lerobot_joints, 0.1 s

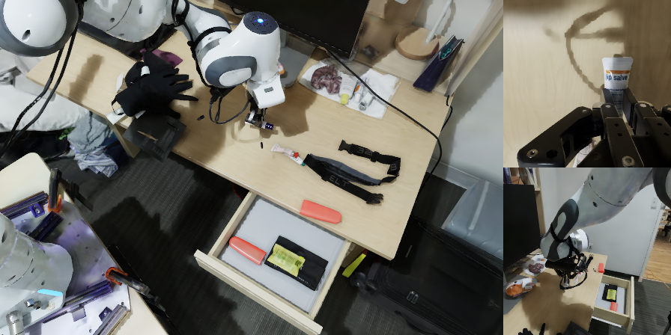R joints 28 48 -31 -102 35 141 47, 645 -11 58, 0 -2 -100, 92 38 -1, 14. Camera 231 -433 931, 30 34 -89, 74 -67 0
{"j1.pos": 28.4, "j2.pos": 47.8, "j3.pos": -30.9, "j4.pos": -101.7, "j5.pos": 34.7, "j6.pos": 140.9, "j7.pos": 47.0, "grip.pos": 16}

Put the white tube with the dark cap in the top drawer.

{"j1.pos": 26.9, "j2.pos": 41.2, "j3.pos": -29.9, "j4.pos": -112.7, "j5.pos": 38.6, "j6.pos": 147.5, "j7.pos": 39.6, "grip.pos": 0}
